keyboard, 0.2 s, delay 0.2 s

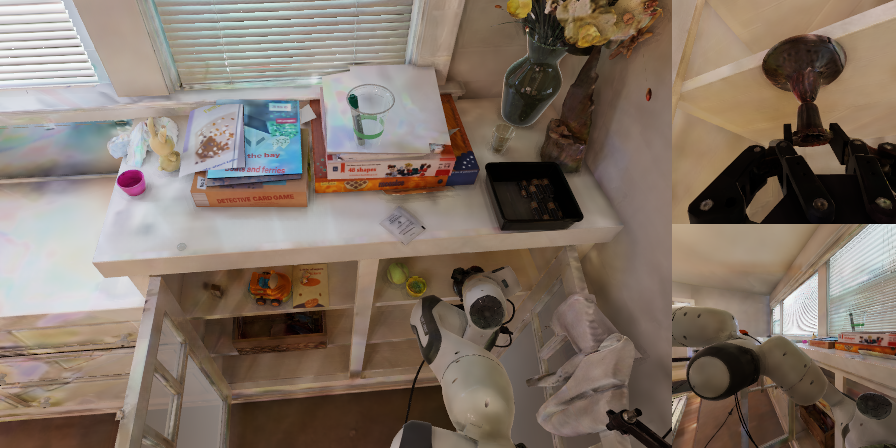R 401 1048 613, 25 70 67, -93 0 36, 41. Camera 1135, 1 80 60, 100 -1 0

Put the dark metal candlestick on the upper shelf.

> x40
